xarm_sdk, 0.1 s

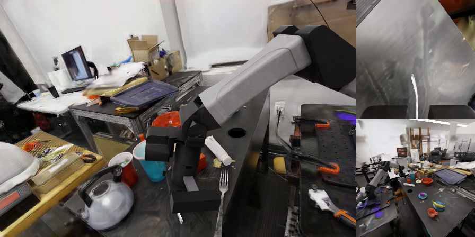R 477 329 35, 20 33 -92, 69 63 37, 1. Camera 229 544 439, 55 -69 -47, -83 -51 -22
arm.set_servo_cartesian([477.1, 328.6, 34.8, 158.1, -5.9, 134.8])
arm.set_gripper_position(10)

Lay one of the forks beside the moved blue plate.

arm.set_servo_cartesian([476.3, 329.7, 65.1, 156.1, -5.2, 135.0])
arm.set_gripper_position(0)
